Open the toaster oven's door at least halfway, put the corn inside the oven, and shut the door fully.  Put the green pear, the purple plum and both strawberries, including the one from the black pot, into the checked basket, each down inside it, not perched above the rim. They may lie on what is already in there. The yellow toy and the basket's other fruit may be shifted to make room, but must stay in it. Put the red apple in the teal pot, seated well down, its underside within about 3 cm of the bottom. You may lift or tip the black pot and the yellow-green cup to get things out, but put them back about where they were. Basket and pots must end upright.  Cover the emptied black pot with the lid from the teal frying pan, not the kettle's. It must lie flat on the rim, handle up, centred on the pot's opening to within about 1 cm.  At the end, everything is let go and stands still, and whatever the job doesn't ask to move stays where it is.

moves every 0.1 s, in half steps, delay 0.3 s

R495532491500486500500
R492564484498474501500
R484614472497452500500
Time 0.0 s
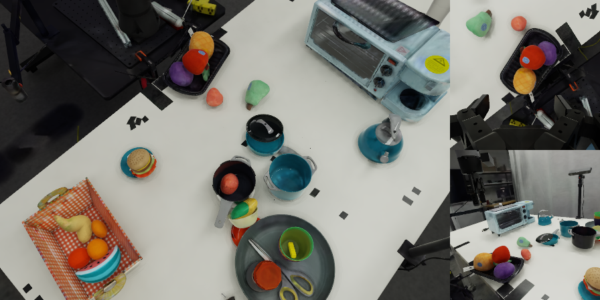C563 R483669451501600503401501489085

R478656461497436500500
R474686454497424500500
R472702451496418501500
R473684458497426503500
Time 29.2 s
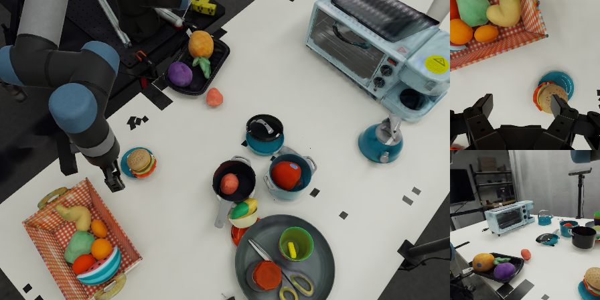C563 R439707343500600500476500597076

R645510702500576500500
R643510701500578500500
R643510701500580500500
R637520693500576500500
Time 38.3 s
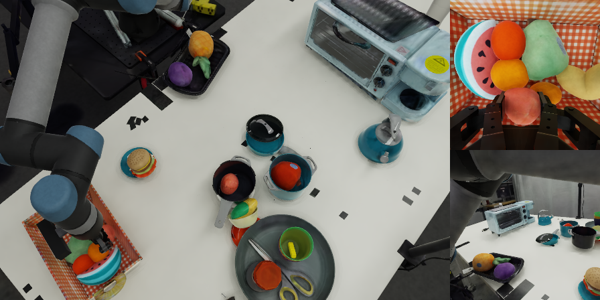C563 R423731304500600500437500577039

R500508503
R500508503501502502525
R500508503501502502525
R498508504501502502525
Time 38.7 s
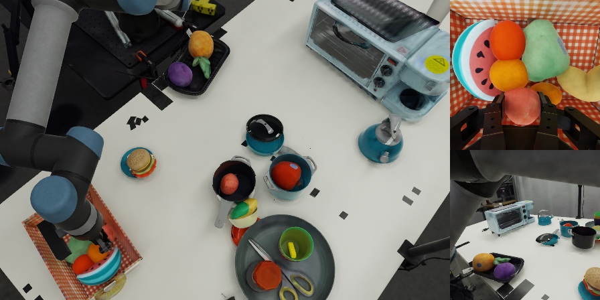C563 R423732304501600500437501577039

R498508504501500502525
R498508504503500500522
R500504503502500499507
hold
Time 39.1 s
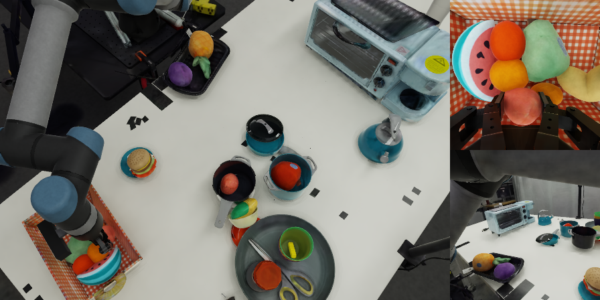C563 R423732304500600500437500578057

hold
hold
hold
hold
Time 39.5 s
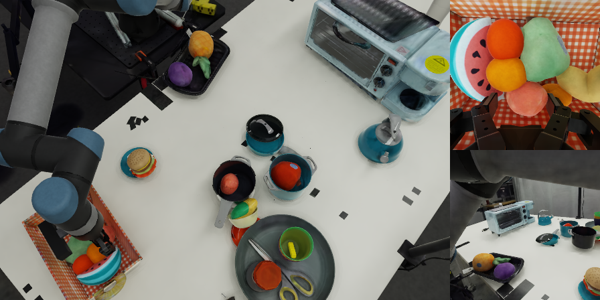C563 R423733304501600501437500578064

hold
hold
R500466497
R499432498
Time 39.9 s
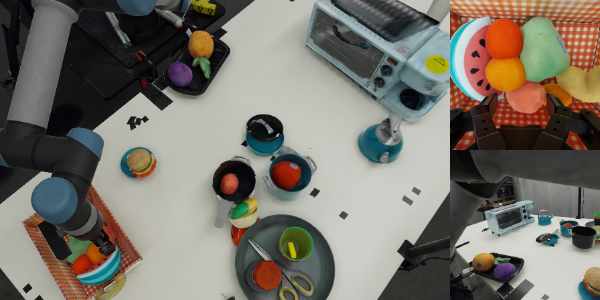C563 R423733304501600501437500578064

R500386500
R500344500
R528336521499492498500
R556338545496482495500
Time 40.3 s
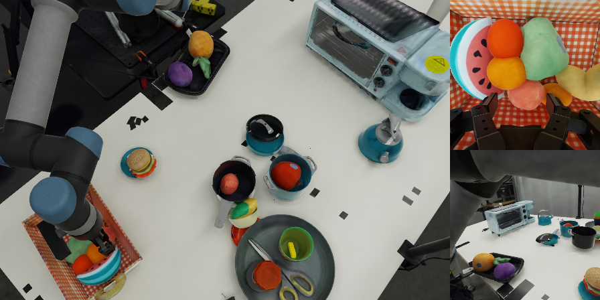C563 R423729304501600501437500578064

R600372583497468490495
R640404615496456485495
R669434641497448481491
R686452658496442480491
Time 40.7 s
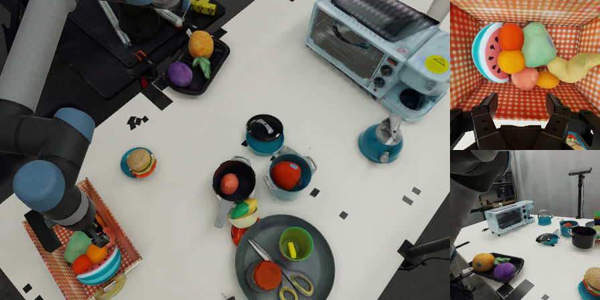C563 R427712307502600501434501575064

R695462666498438478492
R697466669496438477492
R700470672496436477492
R700470672496436477493
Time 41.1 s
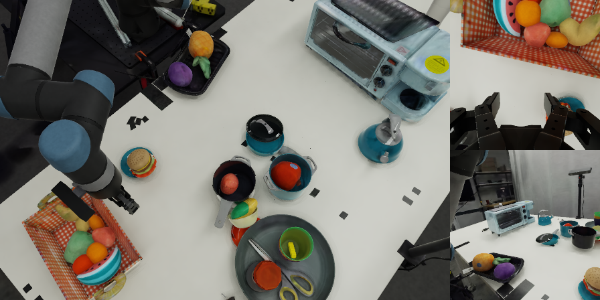C563 R447705324510599502419507559056

R700472672496436477492
R700472672496438477493
R700472672496438477492
R699472673496438477493
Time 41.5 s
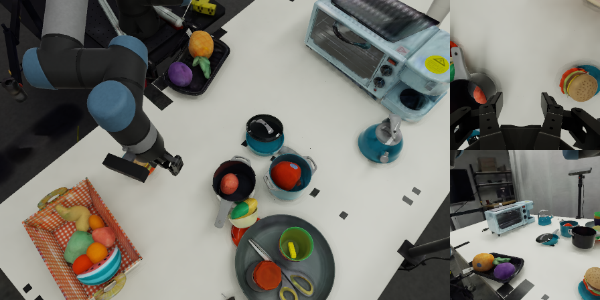C563 R471702344519598505408516536048

R700472675496436477492
R700472675496436477493
R700472675496436477493
R698472676496436477493
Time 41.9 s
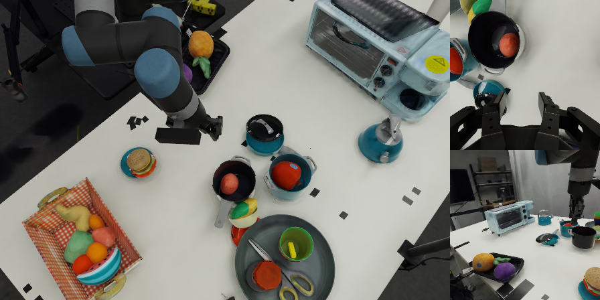C563 R494699364526596510404525511041

R697472674496438477493
R697472674496438477493
R697472674496438477492
R697472677496436477493
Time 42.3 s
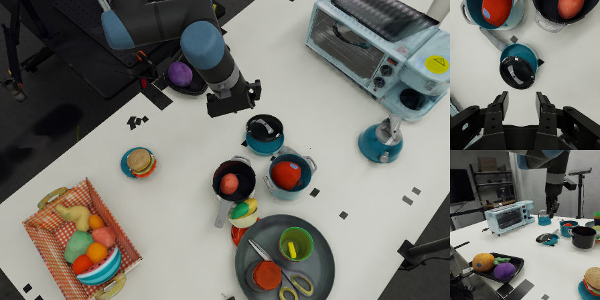C563 R515697382531594516406533489036

R695474676498434476491
R695474676497432474492
R684480662498440478493
R675484651497448481494
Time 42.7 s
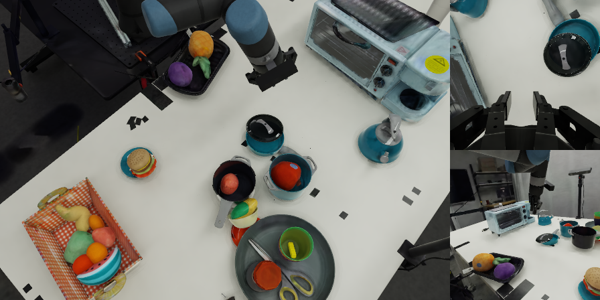C563 R542694405535590525418543462027

R668492639498464486500
R663498630498476491500
R645502611499486496500
R626506595499494498500
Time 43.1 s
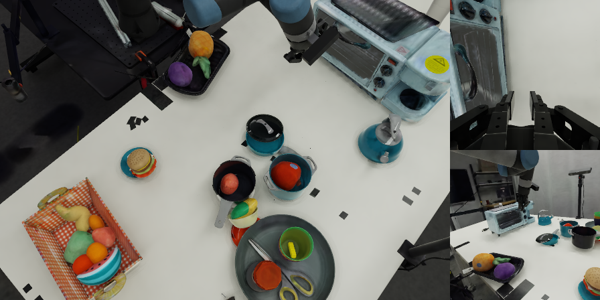C563 R564692423536587533433549444020

R589504566
R557504544
R533502524
R516500513
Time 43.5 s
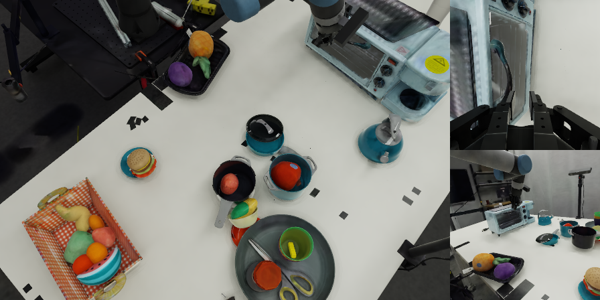C563 R579692435536587535437550440020

R508498506
R505498503
R504498502
hold
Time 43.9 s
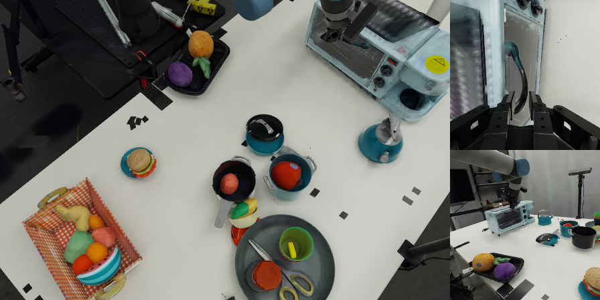C563 R584693439535587535437550440020

hold
hold
hold
hold
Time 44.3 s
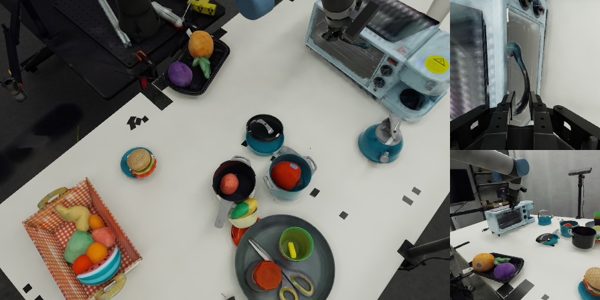C563 R585692439536587535437550440020

R504524499
R513546500
R517562504502500499500
R518570509
R491564489509500490500
R466556468517500483500
R444552448525500474500
R427552434531500469500
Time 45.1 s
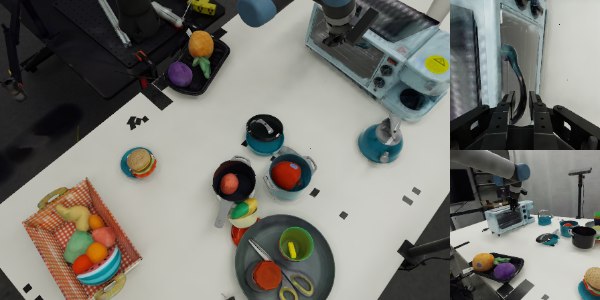C563 R587699439536586535438550440020

R420560426534500466500
R417566426535500463500
R421578427533500465500
R425586432533500465500
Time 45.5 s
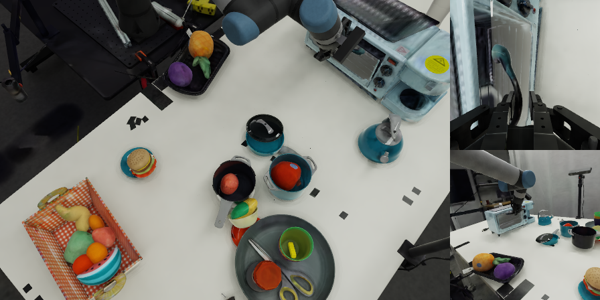C563 R580705433545578543444562446020

R435598440531502469500
R441606448530502470500
R453606459525502474500
R460604468521502478500
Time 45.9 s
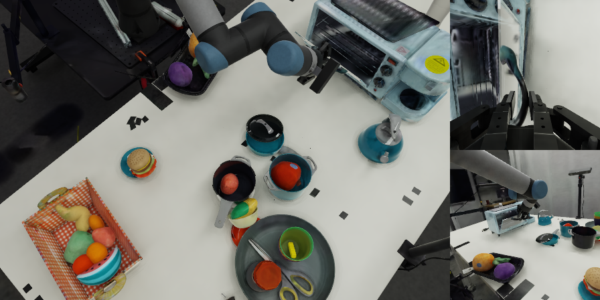C563 R572713425554566552453575454020

R472576479516500484500
R483552488511500491500
R489530493506500495500
R495514497
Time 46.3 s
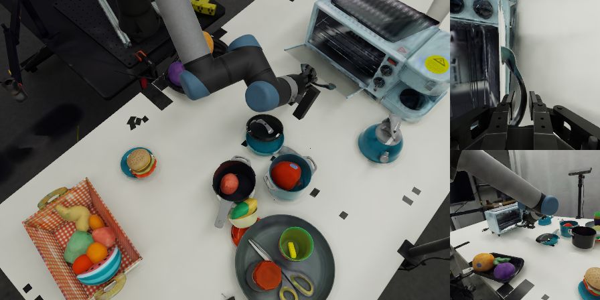C563 R566727419561553559462585463020

R497506500
hold
hold
hold
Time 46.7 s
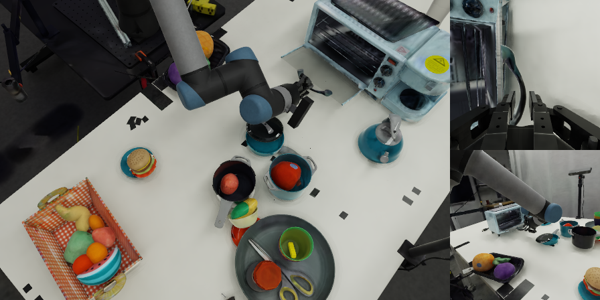C563 R565730419562550560464586465020

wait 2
R486484486
R471466475498502501500
R461426462483502517513
R453390456467500532513
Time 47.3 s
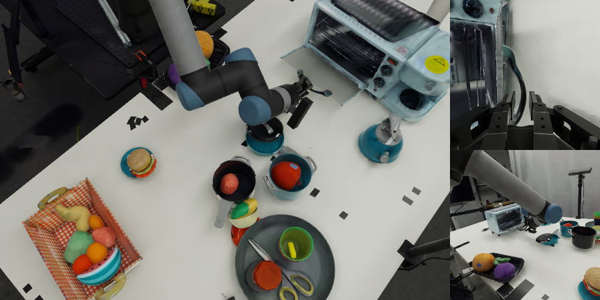C563 R564731418562550560464587466020

R422374466453502547525
R393370477444502557525
R350398505445504559522
R316428526448506556520
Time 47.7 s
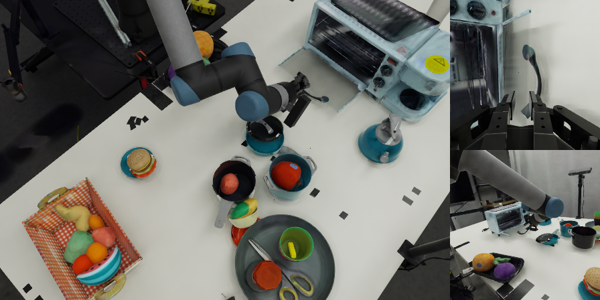C563 R560725415559556558459583462026

R290456545451506554518
R273474556453506550516
R264484561454506548518
R261490563456506547516
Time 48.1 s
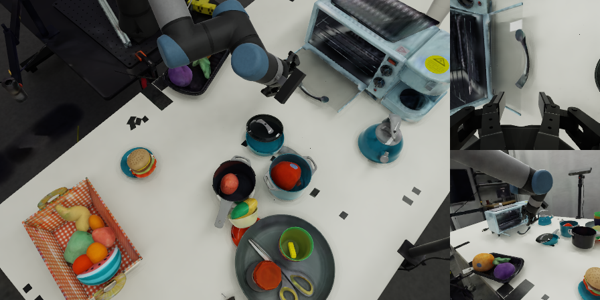C563 R541712416542581540440558445052

R260492565456508547518
R260494565456508547516
R261502566456508547517
R263510565456508547516
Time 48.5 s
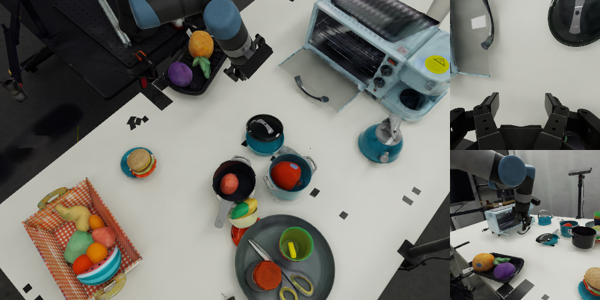C563 R513710423525594524429534438068

R274528563467506535509
R283544561476504525508
R318550553487502516500
R350552544494500508500
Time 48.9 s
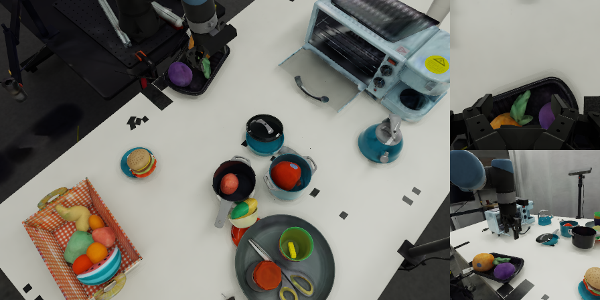C563 R485711431507600506423509437084

R398540530
R437526518
R465512508
R483504504
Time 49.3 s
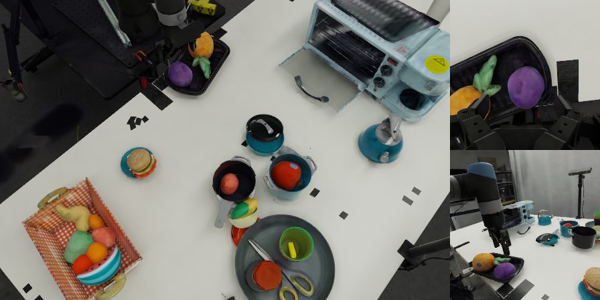C563 R463717437501600501422502437085

R490500501
R494498499
R496498498
hold
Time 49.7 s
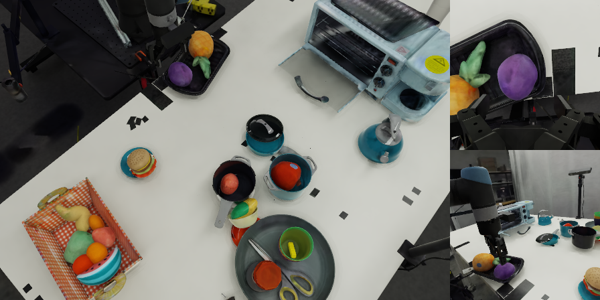C563 R460719438501600501422502437085

hold
hold
hold
hold
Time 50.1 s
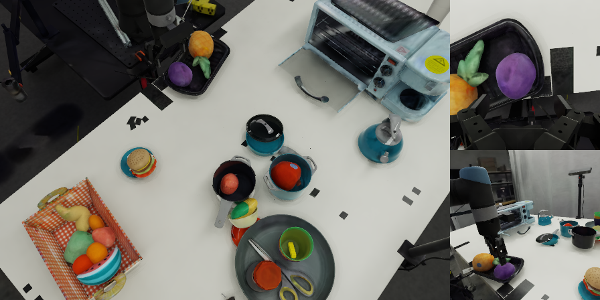C563 R459719438500600500422501437085

R522522495
R539546491
R542568491
R538584492
R526590497
R516590500
R508568501
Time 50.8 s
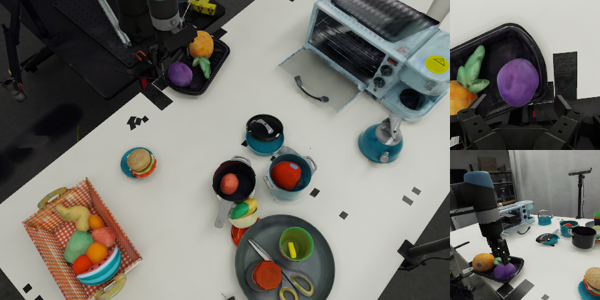C563 R463724437500600500422500437085

R504548502
R503528503
R503516503
R501508504500500500460
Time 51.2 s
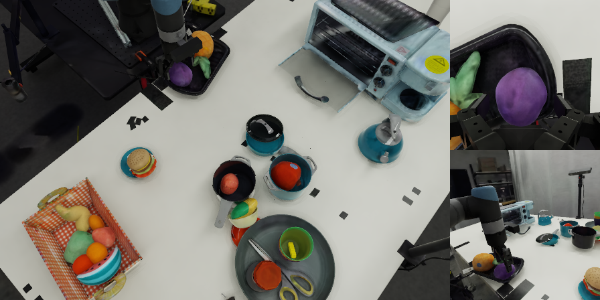C563 R464733436500600500422500437085

R501506504500500500460
R500504503500500500460
hold
R500500500500500500460
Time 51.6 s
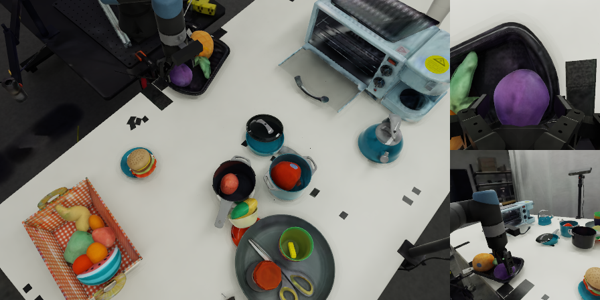C563 R464735437500600500422500437085

R500500500500500500460
R500500500500500500460
R500500500500500500460
hold
